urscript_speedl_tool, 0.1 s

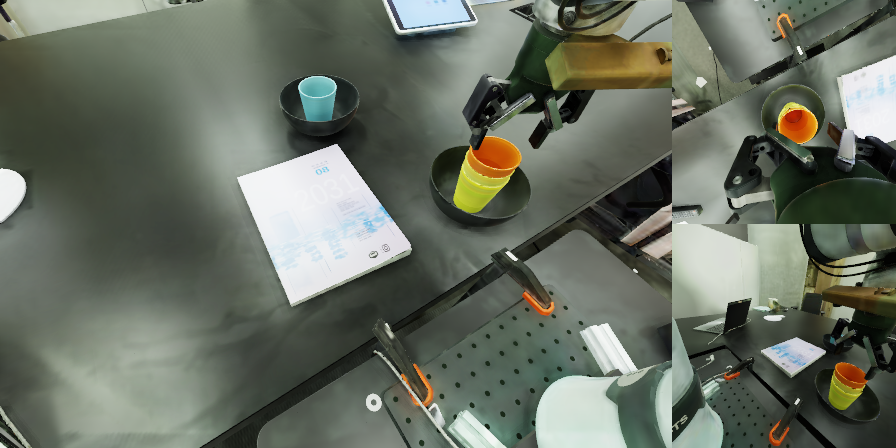R 255 323 374, -1 100 -2, -100 -2 -8, 89. Camera 473, 2 82 58, 100 -2 0

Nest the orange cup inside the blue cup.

speedl(in_tool([0.000, 0.000, 0.000, 0.00, 0.00, 0.00]), a=5)
rq_move(0)
